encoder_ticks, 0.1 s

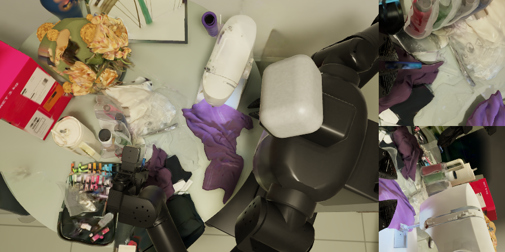R joints 59 -56 31 -112 -16 -54 -18, 144 -158 178, 85 49 -18, 44 -86 -27, 27. L joints -18 47 -21 -121 -21 54 -88, 413 219 180, 9 -42 -90, -98 -22 1, 9. Camera 192 287 1258, 12 -26 -96, -90 -43 0
2723,1408,2404,778,1863,1433,1843,27,1839,2588,1812,671,1811,2668,1050,9

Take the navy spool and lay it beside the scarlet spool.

2697,1440,2425,791,1860,1434,1861,28,1819,2591,1790,687,1816,2621,1037,0
